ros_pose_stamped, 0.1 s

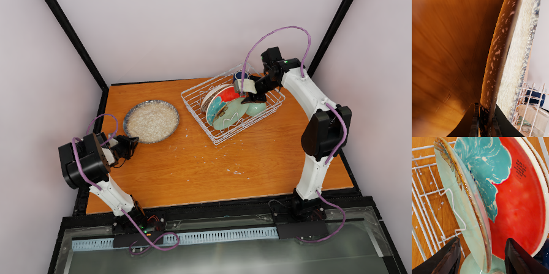R 426 -133 208, 24 56 -79, 94 8 34, 38. L 360 349 31, 74 -42 -53, 47 -24 85, 7. Camera -161 36 883, 52 -1 -86, -6 -100 -3
right_pose: {position: {x: 0.4265, y: -0.1327, z: 0.2080}, orientation: {x: -0.604, y: -0.729, z: -0.308, w: 0.092}}
right_gripper: {position: 0.0379}
left_pose: {position: {x: 0.3601, y: 0.3495, z: 0.0315}, orientation: {x: 0.751, y: 0.446, z: 0.238, w: 0.424}}
left_gripper: {position: 0.0067}

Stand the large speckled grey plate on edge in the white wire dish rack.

right_pose: {position: {x: 0.4125, y: -0.1347, z: 0.2466}, orientation: {x: -0.630, y: -0.694, z: -0.328, w: 0.118}}
right_gripper: {position: 0.0383}
left_pose: {position: {x: 0.3687, y: 0.3517, z: 0.0798}, orientation: {x: 0.745, y: 0.407, z: 0.274, w: 0.452}}
left_gripper: {position: 0.0000}
